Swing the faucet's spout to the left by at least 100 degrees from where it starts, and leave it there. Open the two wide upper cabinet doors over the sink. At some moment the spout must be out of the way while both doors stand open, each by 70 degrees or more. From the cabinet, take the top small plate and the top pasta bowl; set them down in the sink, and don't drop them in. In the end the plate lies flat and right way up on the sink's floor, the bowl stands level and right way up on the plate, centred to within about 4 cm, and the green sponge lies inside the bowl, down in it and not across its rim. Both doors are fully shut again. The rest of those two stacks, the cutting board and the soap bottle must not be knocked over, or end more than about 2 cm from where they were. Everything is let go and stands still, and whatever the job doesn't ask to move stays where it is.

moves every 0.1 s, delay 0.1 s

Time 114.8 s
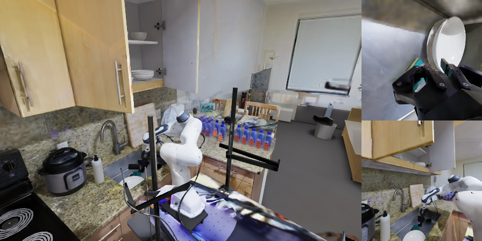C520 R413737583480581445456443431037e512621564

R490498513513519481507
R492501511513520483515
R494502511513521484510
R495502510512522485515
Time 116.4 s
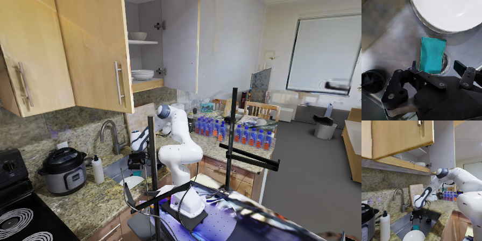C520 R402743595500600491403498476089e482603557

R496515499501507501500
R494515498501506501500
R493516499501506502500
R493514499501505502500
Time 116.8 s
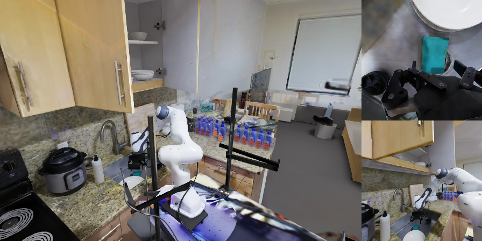C520 R403745596501600493402500480089e481603557

R493512499500505502500
R494511499500504502500e503512506
R493509499499503502500e504512506
R493509498499503503500
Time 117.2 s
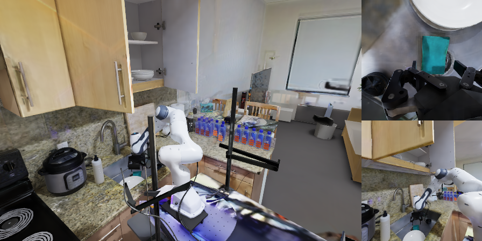C520 R403746596502600494402501481089e480604557

R493508497498503503500
R494507497499503503500
R495505498499502502500
R497502499
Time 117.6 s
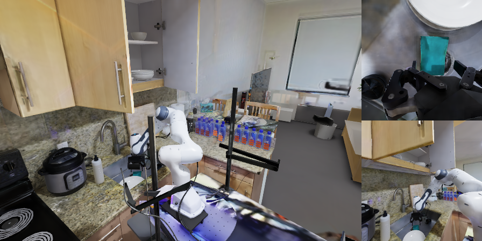C520 R401748596500600494401499483089e480606558

hold
hold
R501498500
hold
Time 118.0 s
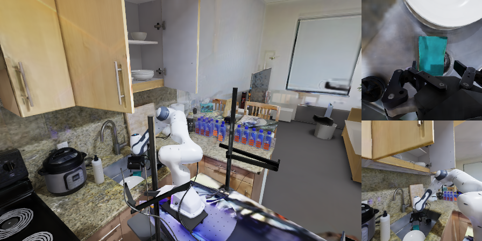C520 R401748596499600493401498484089e481607559

hold
R502499499
R502499499
R502499499
R502499499
R502499499
R502499499
R502499499
R502499499
R502499499
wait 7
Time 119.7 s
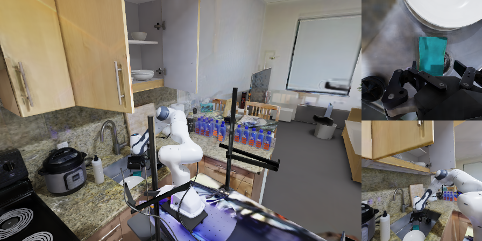C520 R401748595499600493401498484089e481606558

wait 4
R499508500
R499516499
R499523499500501500500
R496528499
R494528500e500527511
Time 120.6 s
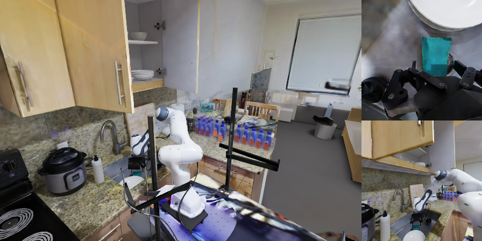C520 R403751595501600493401500484089e480607558

R492527502e502529511
R490521505500501503500
R490515506499502503500
R490510506499502503465
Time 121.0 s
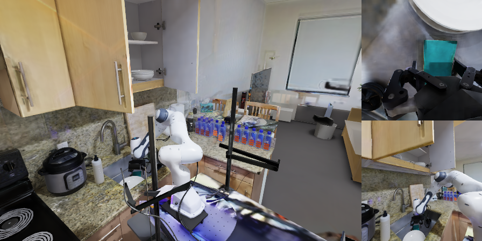C520 R403756594502600494401501483089e479611560

R491507505499502503465
R491507504499502503467
R492507504499501503477
R492507503499501503486
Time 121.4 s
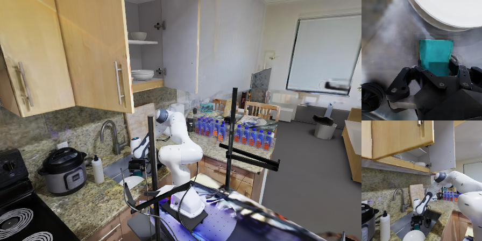C520 R403757595501600494401500484067e480612560

R494506502499501502487
R496505500499501501487
R497505500499500501487
R497505499
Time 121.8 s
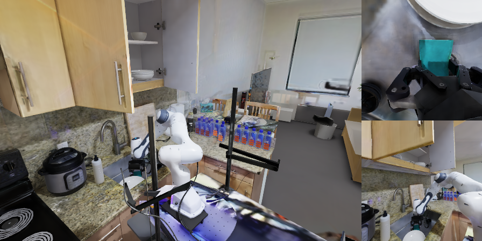C520 R402757596500600493401499485066e480613561

R498505499
R498505499
R498505499
R498487499
R498468499
R499450498
R505437497
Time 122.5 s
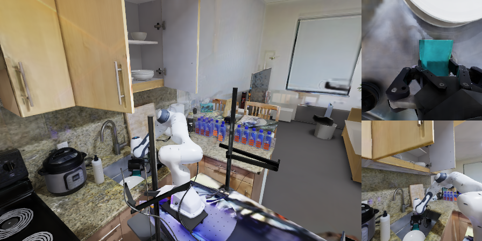C520 R399752597496600493401496486066e482611561

R510448494500499497490
R514464490499498496490
R515482487499498496490
R513492486498498496490
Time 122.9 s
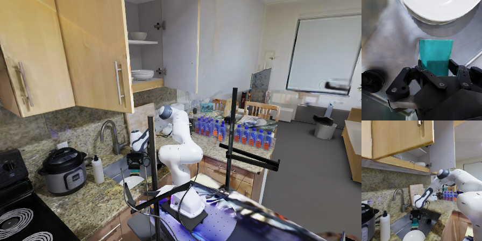C520 R398741599496600495401495487066e485605559

R511495487498498497490
R510495489498498497490
R509494493498498497490
R507494497
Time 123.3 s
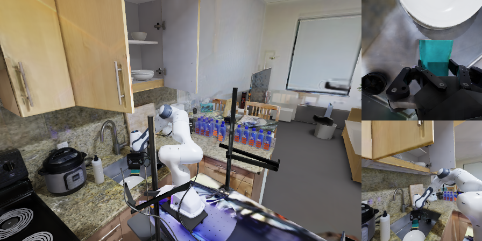C520 R400741596498600493401497486066e485603558

R505495499
R502498500
hold
R500502500
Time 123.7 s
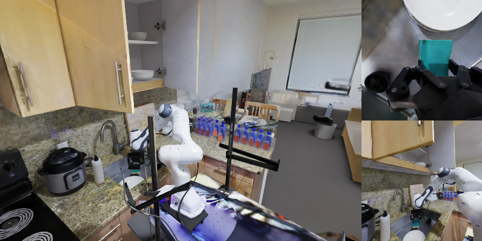C520 R401739595500600493401499485066e485601557

R499503501
R498502501
R497502501
R497502501
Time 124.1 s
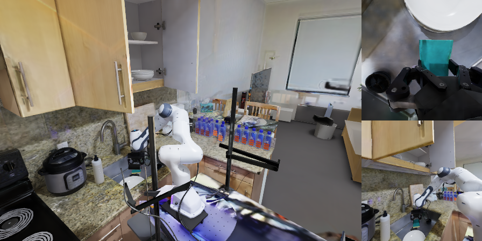C520 R402739595500600493401499485066e485601557

R497502501
R497502501
R497502501
R497502501
R497502501
R497502501
R497501501
R498501502
R498500502
R499500501
hold
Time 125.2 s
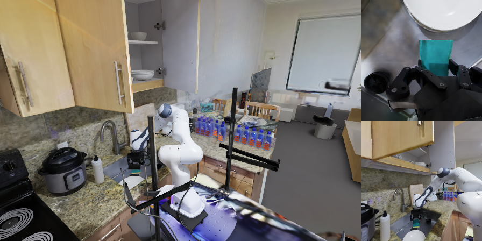C520 R401739595500600493401498485066e485602557

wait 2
R501495485501499501490
R501491471501497501490
R501487458502496501490
R504485450503494501490
R508484447505492500490
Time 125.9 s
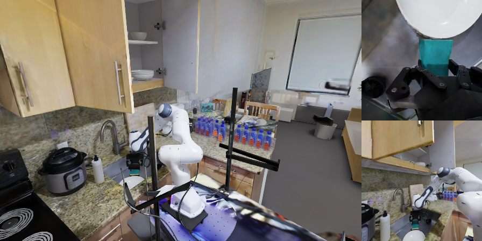C520 R398739587498600491402496481066e485600556

R512485447506491500490
R513488446506489499490
R513490446506488499490
R512492447507487499490
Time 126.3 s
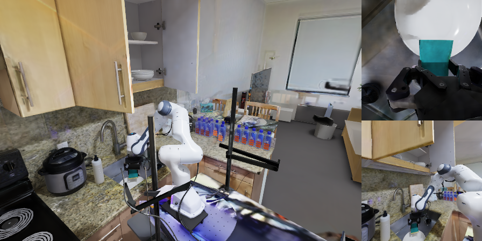C520 R399738574497600494404496471066e484594552

R511497448506487498490
R512502449506487498490e490483485
R512506453505487497490e489488488
R511519467504491498490
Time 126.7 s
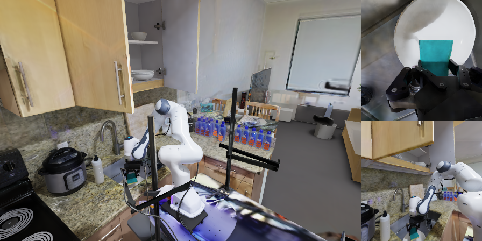C520 R399738558500600497410498457066e480591549

R509530480503495499490
R507527491
R504529494
R501528498
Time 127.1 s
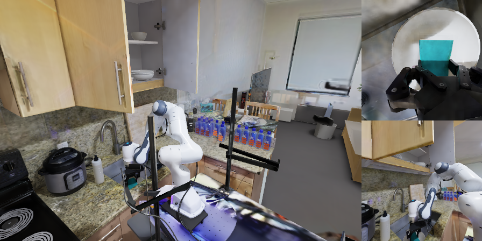C520 R402745552502600500413502450066e476593549

R499521499500501502523
R498514499500501502523e500514509
R497507499500501502522
R498503499501501502514
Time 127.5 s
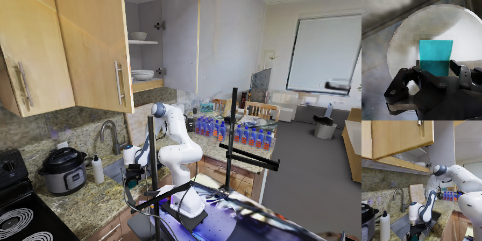C520 R402751552502600499413502450079e474597551

R499501499501501502505
hold
hold
hold
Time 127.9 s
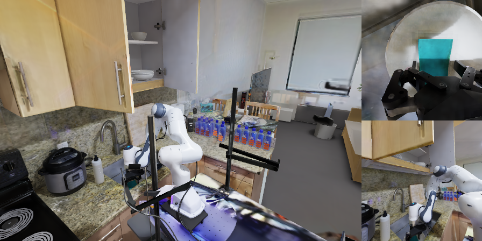C520 R402751552501600501413501450089e474598552

hold
hold
R502499499
R501499499
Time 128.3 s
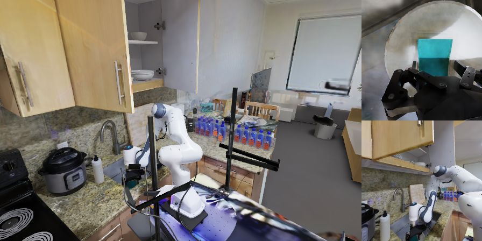C520 R402752552500600501413501451089e474598552

R503482500
R504465501
R510451506500498499500
R520442511501496498500
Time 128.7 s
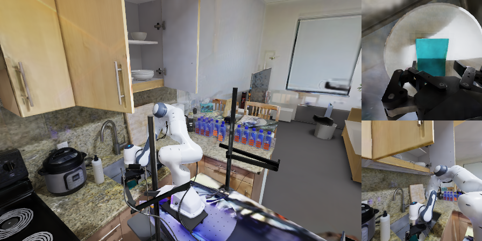C520 R400746552497600499413497452089e479595551

R532440517502494496500
R540442519502492495500e541451466
R548446522502491495500e543455464
R552450524501490495500
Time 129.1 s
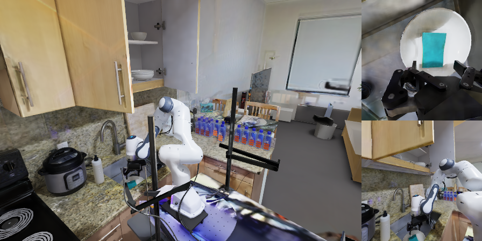C520 R404732557496600499415496448089e488586546

R542467516501492495500
R530482506500494495500
R517493496500496495500
R508497492499497495500
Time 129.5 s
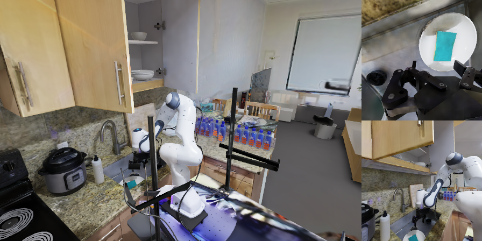C520 R414722564496600501418497444089e499578540

R505498494499497496500
R506498497500498496500
R505498499500498497500
R504499499
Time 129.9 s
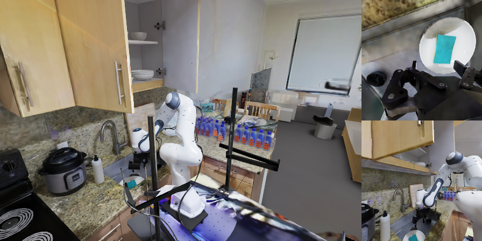C520 R415721562499600500419499442089e498577539

hold
hold
hold
hold
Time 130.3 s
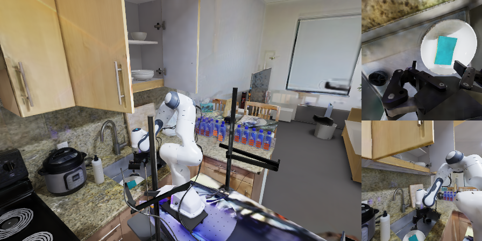C520 R416721562500600500419500441089e498576537

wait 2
R511493506499501503500
R522486512497502505500
R533479518496502508500
R530481516497502508500
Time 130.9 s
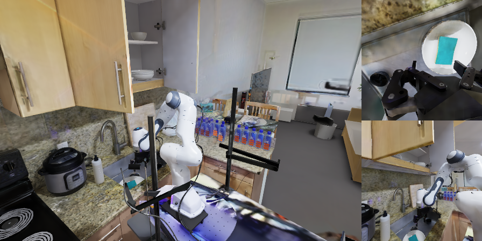C520 R419719564499600498419498442089e501575536

R536474517501502511500
R524479509502501509500
R532470511505501512500
R539460512510500511500
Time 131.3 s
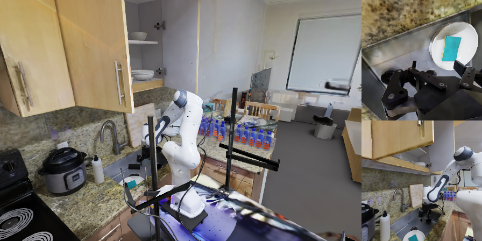C520 R430712570491600497418491443089e515572527

R547449514514500512500
R552439512517499509500e574495414
R553432508519498508500e584509405
R547422501518495507500e595528400
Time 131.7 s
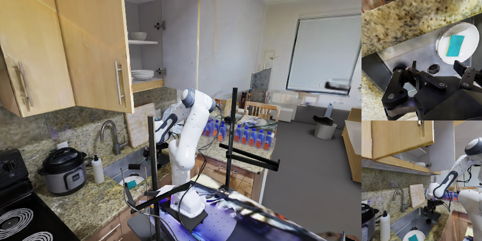C520 R442701573486599506418492443089e527569514

R532435499513495506500e582531421
R528428497512494507500
R522425490509492508500
R522418483507491507500
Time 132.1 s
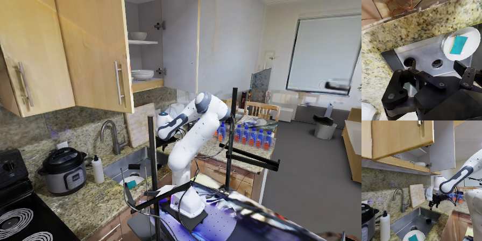C520 R453686573485597516421498438089e544573492

R519413475506490509500
R513433479505493509500
R512434476505493509500
R511434471504492508500
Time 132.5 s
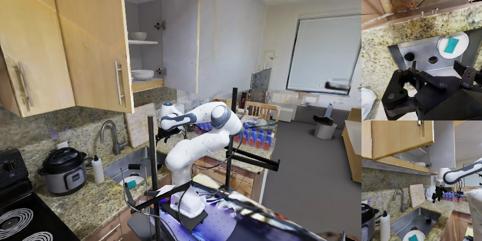C520 R459664567480596518428497431089e561589475

R511426466505491508500
R510420463506492508500
R511419461507493509500
R509421459507494509500
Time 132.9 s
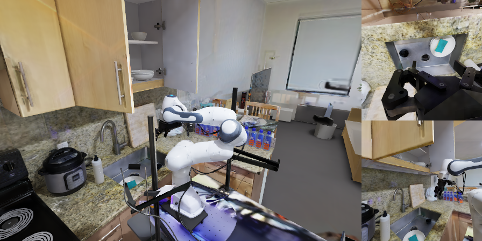C520 R460648557475595516434495425089e568601468

R508423457507494509500e510542475
R505425455507495509500e506533478
R503427454507495508500
R502429453507496508500
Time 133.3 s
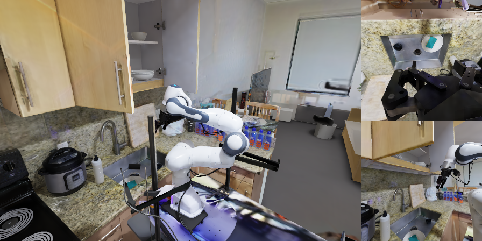C520 R460627542467593517440494420089e571611463

R501431452507496508500
R499431450507496509500e499512487
R497432449506497510500e498509487
R496433449507499511500
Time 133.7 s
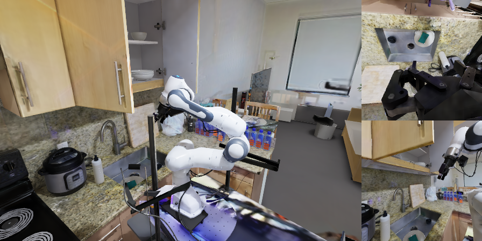C520 R458609526460590519447494416089e571614460

R496434449508500511500
R494436448509500512500
R493436446509500514500
R492438445509501516500
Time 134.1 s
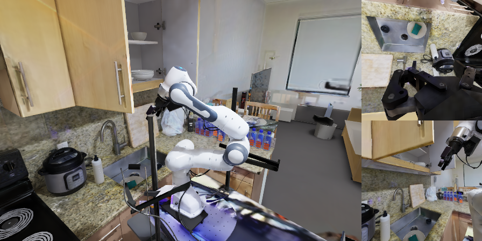C520 R454592510451584524451496413089e570614457

R490438444510501517500
R487438444511502520500
R484438444513502522500
R482440444514503523500
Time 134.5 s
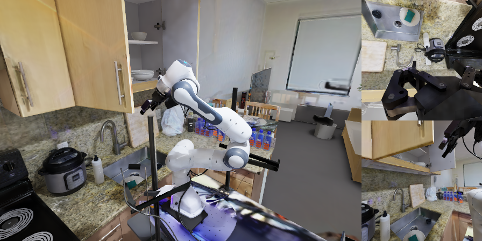C520 R449576492439574529454498411089e570616455

R482441443516503524500
R490456461511504519500e500514491
R498471479507504513500e501511495
R503481495503504509500
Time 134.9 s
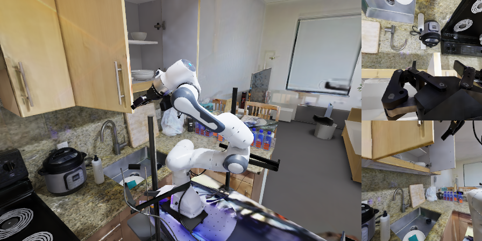C520 R443564474428558538454501411089e569618452

R505484502502503507500
R506485503501503507500
R506486503501503506500
R507489504502503505500
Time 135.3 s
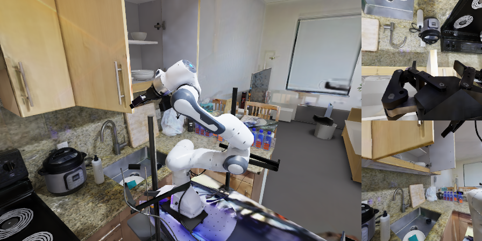C520 R443562474426555539453500411089e569619451

R506492503502502503500
R504496502
R502499501
R500500501
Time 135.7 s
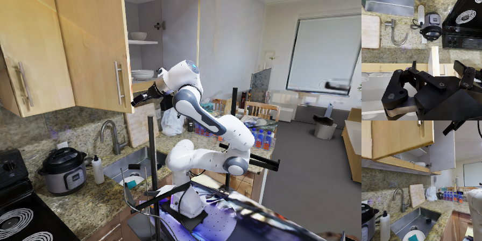C520 R444560475425552541452500412089e569620451

hold
R498501501
R498501501
R498501501
R498501501
R498501500
R498501500
R498501500
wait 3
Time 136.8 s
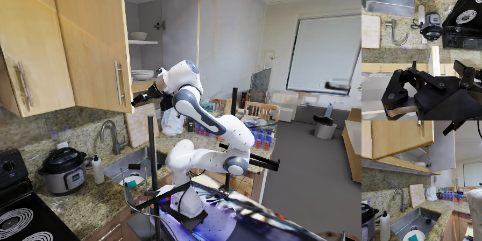C520 R444560475426553541452500412089e569620451

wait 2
R488500507
R476500515
R469501523
R468501529e495474507
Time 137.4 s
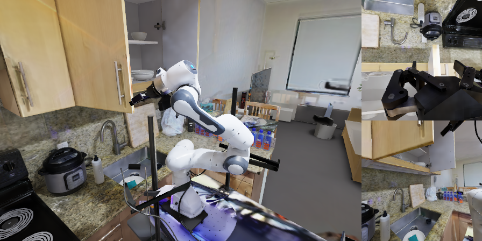C520 R441560476425552541452500412089e569618451

R481500530e498481509
R494499528
R504499523500500500500
R510500521
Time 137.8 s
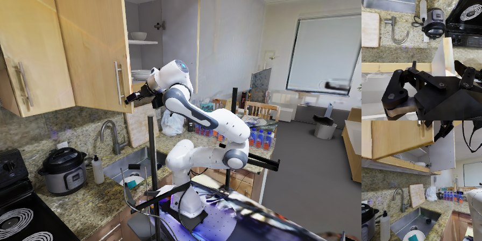C520 R434560485426553541451500413089e568612453

R513501525
R516502531502501501500e508512510
R518503539502502502500e509514510
R519505543502502502500
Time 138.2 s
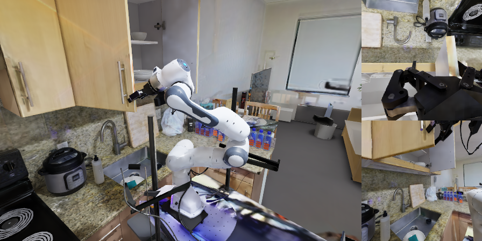C520 R437560493426553542450499413089e569612456

R518506543502502502500
R516507545502502502500
R515506546502502502500
R514506547502502503500
